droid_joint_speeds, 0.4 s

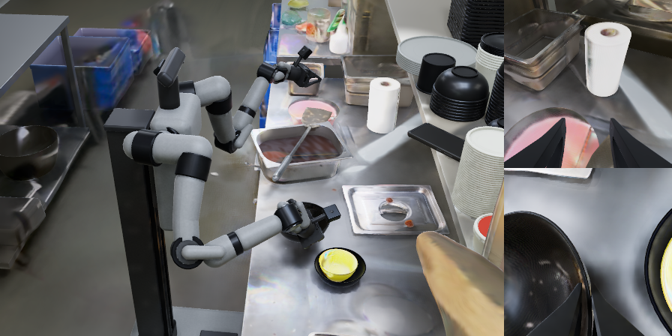R joints -4 43 -13 -128 73 65 13, 473 -87 80, 36 56 -74, 46 -80 -38, 7. L joints -4 15 64 -119 -9 59 -44, 448 635 259, 82 46 -34, 48 -88 0, 37. Torso joints 649. Base. Camera 431 -1487 1276, -9 82 -56, 99 11 0

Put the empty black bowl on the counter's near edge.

[0.09, -0.07, 0.02, 0.02, -0.20, 0.02, -0.12, 1.00, 0.00, 0.00, 0.00, 0.00, 0.00, 0.00, 0.00, 0.58, 0.000, 0.000, 0.000, 0.000]
